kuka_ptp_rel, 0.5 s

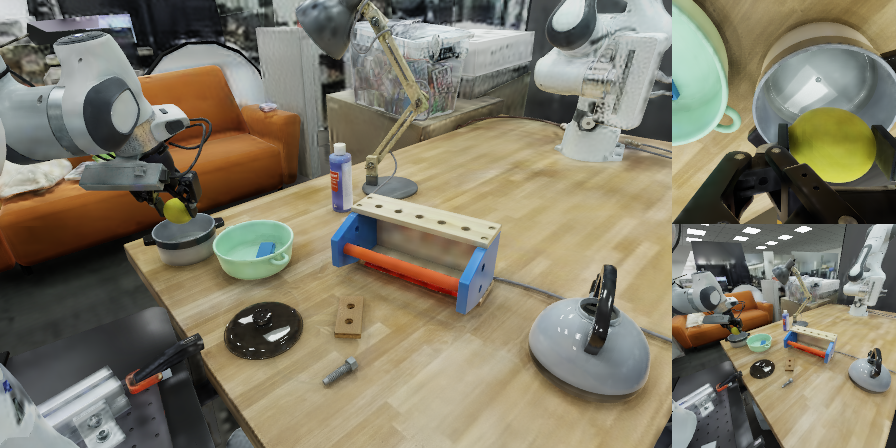R joints 76 17 -14 -147 6 183 8, 269 447 100, 22 25 -94, -76 65 -1, 62. Camera 175 -340 446, 44 76 -48, 85 -52 -5

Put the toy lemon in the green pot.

PTP_REL {A1 -24.64, A2 -4.54, A3 18.39, A4 1.21, A5 5.96, A6 -10.42, A7 -32.93}
GRIP(21.1)
